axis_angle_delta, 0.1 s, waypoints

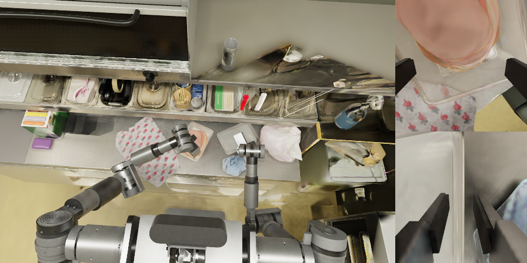R 492 -247 34, 38 -21 -90, -85 -47 -24, 21. L 450 50 88, 8 -7 -99, -69 -72 0, 79. Camera 37 -19 1315, 38 2 -92, 7 -100 0

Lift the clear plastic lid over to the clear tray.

right position: 0.2 -0.1 -0.4; rotation: -0.76 0.16 0.63 0.5; gripper: 2.1
left position: 0.0 0.0 0.0; rotation: 0.06 0.63 0.77 0.6; gripper: 7.8
